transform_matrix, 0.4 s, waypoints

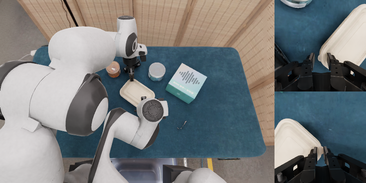R 350 -14 75, 27 7 -96, -95 -14 -27, 13. L 539 64 77, -34 -6 -94, -92 -18 35, 28. Camera 142 6 844, 37 2 -93, 6 -100 0
right matrix: 0.156 -0.951 0.267 0.350 -0.987 -0.144 0.065 -0.014 -0.023 -0.274 -0.961 0.075; gripper: 0.013
left matrix: 0.189 -0.920 -0.344 0.539 -0.982 -0.178 -0.063 0.064 -0.004 0.350 -0.937 0.077; gripper: 0.028

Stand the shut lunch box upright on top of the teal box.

right matrix: 0.156 -0.951 0.266 0.351 -0.987 -0.143 0.066 -0.015 -0.024 -0.273 -0.962 0.075; gripper: 0.000
left matrix: 0.189 -0.922 -0.338 0.537 -0.982 -0.178 -0.063 0.063 -0.002 0.343 -0.939 0.075; gripper: 0.000
